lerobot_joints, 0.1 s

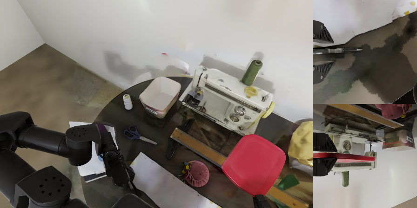R joints -18 -118 74 -134 24 -1 -55, 344 -294 200, 81 59 -4, 3 2 100, 11. L joints -55 90 -70 -160 9 34 -67, 169 173 63, -13 -28 -95, -85 53 -4, 37. Camera 123 -20 899, 46 28 -84, 50 -86 -1
{"right_j1.pos": -18.3, "right_j2.pos": -118.3, "right_j3.pos": 74.4, "right_j4.pos": -134.2, "right_j5.pos": 24.3, "right_j6.pos": -1.4, "right_j7.pos": -55.0, "right_grip.pos": 10, "left_j1.pos": -54.7, "left_j2.pos": 90.5, "left_j3.pos": -69.7, "left_j4.pos": -159.9, "left_j5.pos": 9.2, "left_j6.pos": 34.2, "left_j7.pos": -67.3, "left_grip.pos": 34}

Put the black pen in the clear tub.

{"right_j1.pos": -18.3, "right_j2.pos": -118.3, "right_j3.pos": 74.4, "right_j4.pos": -134.2, "right_j5.pos": 24.3, "right_j6.pos": -1.4, "right_j7.pos": -55.0, "right_grip.pos": 0, "left_j1.pos": -54.4, "left_j2.pos": 88.4, "left_j3.pos": -70.0, "left_j4.pos": -160.0, "left_j5.pos": 10.1, "left_j6.pos": 36.7, "left_j7.pos": -67.1, "left_grip.pos": 33}
